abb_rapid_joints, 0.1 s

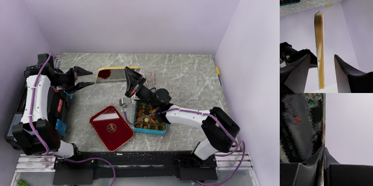R joints 50 90 47 64 -7 -88, 308 46 369, 49 79 37, -20 -31 93, 2. L joints 12 84 83 -71 50 -91, 313 217 300, 35 -71 -61, 93 21 29, 46. Camera -172 13 979, 52 -3 -86, -1 -100 3
T_ROB_R: MoveAbsJ [50.3,89.6,47.0,64.2,-7.2,-87.5], vmax, fine, tool0;
T_ROB_R: g_MoveTo 1.9;
T_ROB_L: MoveAbsJ [12.3,84.2,82.5,-71.1,49.7,-90.6], vmax, fine, tool0;
T_ROB_L: g_MoveTo 45.7;

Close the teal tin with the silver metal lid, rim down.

T_ROB_R: MoveAbsJ [50.6,89.7,47.3,64.1,-6.6,-87.6], vmax, fine, tool0;
T_ROB_R: g_MoveTo 0.0;
T_ROB_L: MoveAbsJ [8.5,82.0,76.9,-62.0,47.9,-96.7], vmax, fine, tool0;
T_ROB_L: g_MoveTo 46.0;
